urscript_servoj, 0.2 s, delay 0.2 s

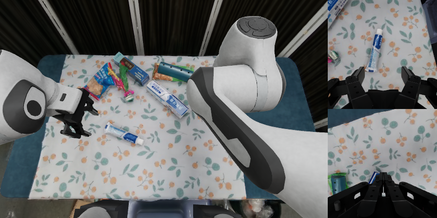R joints 0 -14 12 -139 4 125 69, 444 -156 255, 0 1 -100, -97 25 0, 1. L joints -5 -27 14 -154 -12 121 67, 350 251 226, -8 -30 -95, -99 14 3, 66. Camera 174 -3 843, 36 1 -93, 5 -100 1
servoj([0.0013, -0.2440, 0.2034, -2.4216, 0.0638, 2.1789, 1.2037]) # right
rq_move(252) # right
servoj([-0.0833, -0.4627, 0.2492, -2.6912, -0.2095, 2.1138, 1.1734]) # left
rq_move(57) # left

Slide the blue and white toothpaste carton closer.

servoj([0.0067, -0.0786, 0.2508, -2.3021, 0.0250, 2.2213, 1.3603]) # right
rq_move(255) # right
servoj([-0.1218, -0.3343, 0.3397, -2.6578, -0.3180, 2.1296, 1.3430]) # left
